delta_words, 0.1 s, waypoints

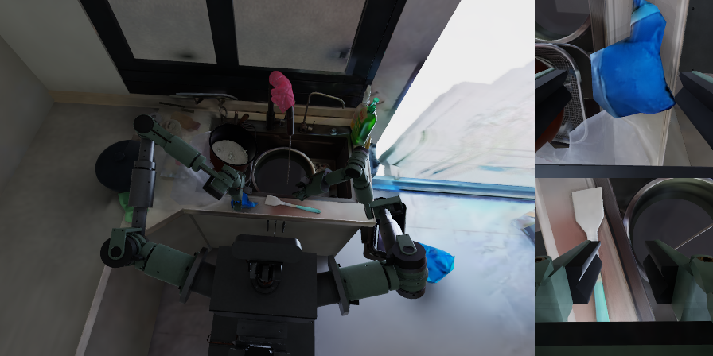R 139 1128 559, -48 85 21, 37 -2 93, 35. L -104 1129 534, 3 98 21, -10 21 -97, 75. Camera 1439, 1 88 48, 100 -1 0

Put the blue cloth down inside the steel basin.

R right 43 down 10 near 45 tipnear 3 ccw 9 tipright 5 open 1 L right 0 tipaway 0 open 1
